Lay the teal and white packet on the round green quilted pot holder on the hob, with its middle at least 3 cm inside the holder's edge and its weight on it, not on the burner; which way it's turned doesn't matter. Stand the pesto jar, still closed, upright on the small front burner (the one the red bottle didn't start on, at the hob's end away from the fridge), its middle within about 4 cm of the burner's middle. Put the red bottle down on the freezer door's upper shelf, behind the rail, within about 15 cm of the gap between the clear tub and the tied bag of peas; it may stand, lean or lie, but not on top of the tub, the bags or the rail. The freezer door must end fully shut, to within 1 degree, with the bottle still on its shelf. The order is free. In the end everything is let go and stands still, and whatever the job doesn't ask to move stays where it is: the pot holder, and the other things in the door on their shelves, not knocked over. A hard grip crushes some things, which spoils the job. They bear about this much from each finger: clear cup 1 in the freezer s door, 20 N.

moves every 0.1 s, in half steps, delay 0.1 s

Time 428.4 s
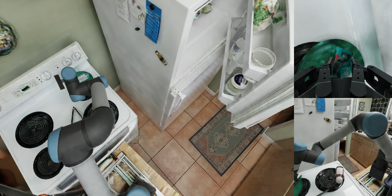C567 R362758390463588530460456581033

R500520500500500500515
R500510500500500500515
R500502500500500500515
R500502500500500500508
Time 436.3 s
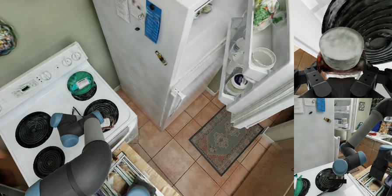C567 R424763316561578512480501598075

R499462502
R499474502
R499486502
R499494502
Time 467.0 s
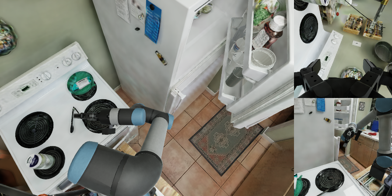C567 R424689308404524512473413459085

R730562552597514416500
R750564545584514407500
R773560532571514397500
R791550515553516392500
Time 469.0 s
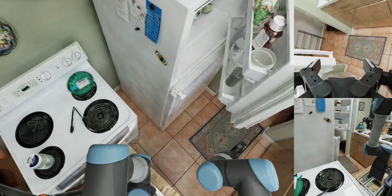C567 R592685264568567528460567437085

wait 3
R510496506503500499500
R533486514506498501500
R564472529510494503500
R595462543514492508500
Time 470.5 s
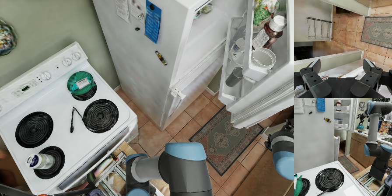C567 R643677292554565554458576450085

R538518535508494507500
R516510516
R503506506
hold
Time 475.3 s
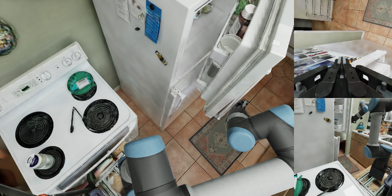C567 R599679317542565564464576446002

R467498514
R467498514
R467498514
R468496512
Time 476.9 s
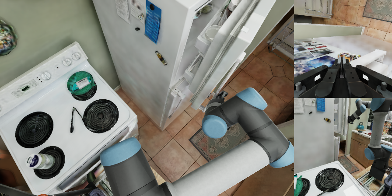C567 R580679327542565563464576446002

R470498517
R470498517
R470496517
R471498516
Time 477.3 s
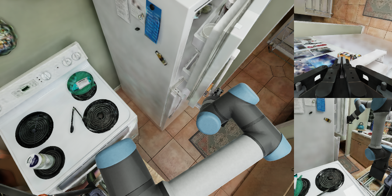C567 R575679331542565563464576446002

R471498516
R478498511
R478496511
R476498514
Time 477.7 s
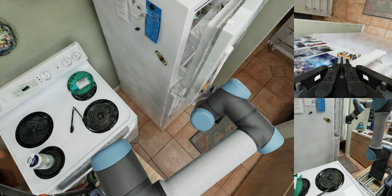C567 R571679333542565563464576446002

R470498517
R470498517
R478498511
R480498512
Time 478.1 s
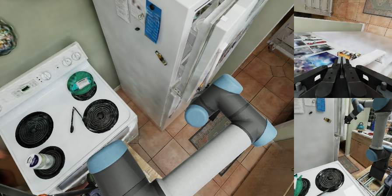C567 R566679337542565563464576446002

R479498513
R483496511
R487496507
R490496506
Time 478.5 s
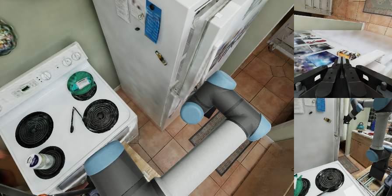C567 R564679339542565563464576446002

R489498508
R489498508
R492498507
R489498508
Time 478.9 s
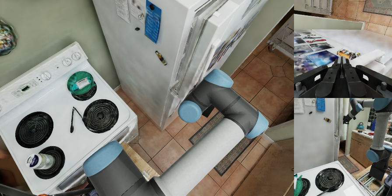C567 R562679340542565563464576446002

R491498509
R488498509
R488498509
R488498509
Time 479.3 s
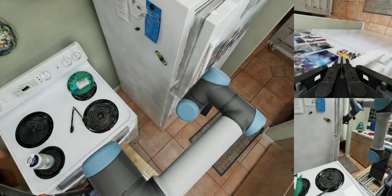C567 R560679341542565563464576446002

R487498511
R485498510
R484498512
R487498511
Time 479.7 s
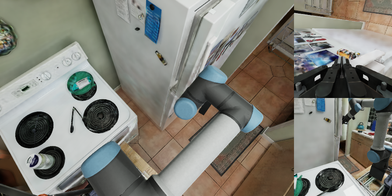C567 R559679342542565563464576446002

R487498511
R487498511
R487498511
R487498511
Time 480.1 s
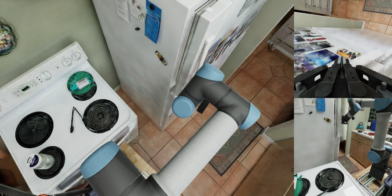C567 R557679344542565563464576446002

R488498509
R489498508
R494498506
hold
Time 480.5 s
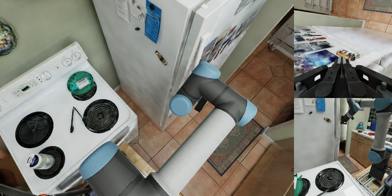C567 R555679346542565563464576446002

R500492491501500498540
R499484481501500498540
R501478473500500500540
R501476473500500500540
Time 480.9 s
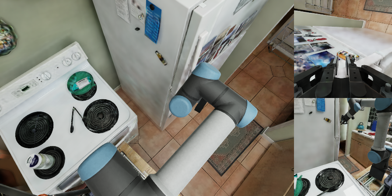C567 R555678344542565564465576446023

R502476471500500500540
R502476471501500498540
R502478471500500500530
R500480475500500500517
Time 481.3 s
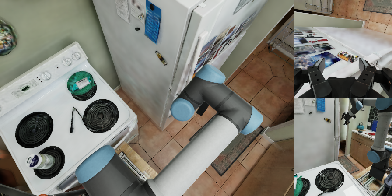C567 R555674339542565564465576446081

R500488484
R501492494
R502496497
R502498497
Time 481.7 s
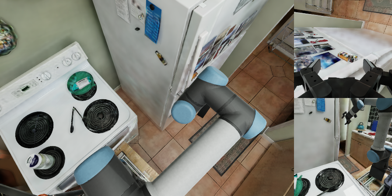C567 R555672337541565564464576446085

R500498496
hold
hold
hold
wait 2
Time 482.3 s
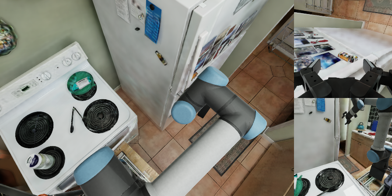C567 R555672337542565564464576446085

hold
hold
hold
hold
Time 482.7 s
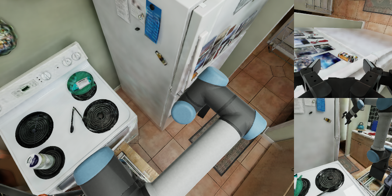C567 R555672337542565564465576446085

hold
hold
hold
hold
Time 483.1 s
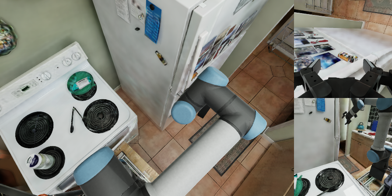C567 R555672337542565564465576446085

done
